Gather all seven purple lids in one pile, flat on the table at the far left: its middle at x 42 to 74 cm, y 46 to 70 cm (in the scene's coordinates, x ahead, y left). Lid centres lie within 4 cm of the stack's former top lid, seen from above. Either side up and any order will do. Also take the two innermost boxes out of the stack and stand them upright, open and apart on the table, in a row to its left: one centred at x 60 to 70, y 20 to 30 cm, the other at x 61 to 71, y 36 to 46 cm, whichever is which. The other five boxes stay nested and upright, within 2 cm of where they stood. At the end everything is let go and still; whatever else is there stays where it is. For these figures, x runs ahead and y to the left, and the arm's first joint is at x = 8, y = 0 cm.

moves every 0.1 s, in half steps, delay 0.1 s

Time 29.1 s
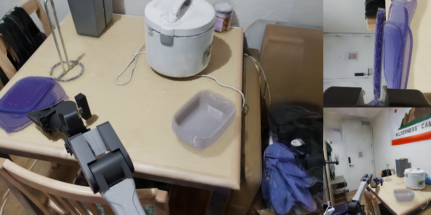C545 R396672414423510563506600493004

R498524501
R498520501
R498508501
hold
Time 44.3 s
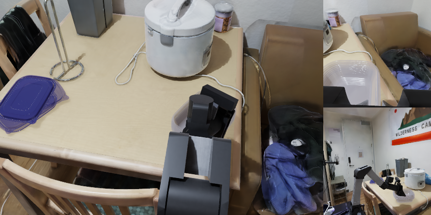C545 R549665398560533573577501437016

R500498500500500500493
R500498500500500500493
R500498500500500500493
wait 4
R500490497497500500493
R499482493493500501493
R498470491493500501493
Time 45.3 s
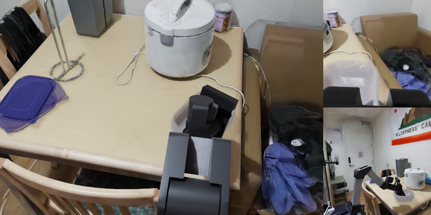C545 R549665398560533573577501437007

R498456491491500502493
R499436493
R500418497
R501404504507500499493
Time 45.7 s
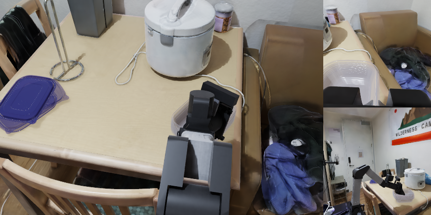C545 R549662397559537571577499437007

R502402512512500498493
R500428510510500500493
R499454506
R498472501
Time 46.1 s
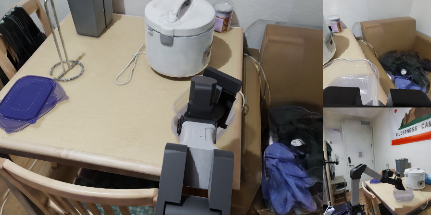C545 R549651398560534573577500437007

R500476500
R500472503
R500470503
R499470506507500499493
